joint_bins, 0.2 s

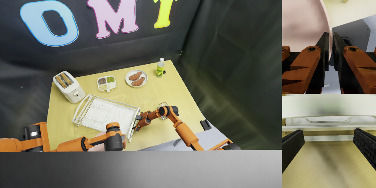R joints 124 -97 -116 -42 35 58 -59, 430 29 70, 15 47 -87, 95 -30 -1, 72. L joints -112 -85 -16 101 157 104 -75, 243 112 161, -1 3 -100, -3 -100 -3, 5. Torso joints 176. Base. Camera 58 2 983, 57 -2 -82, -1 -100 1

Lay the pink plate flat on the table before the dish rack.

131 126 128 133 128 126 128 254 121 121 142 114 125 126 113 0 128 128 128 128
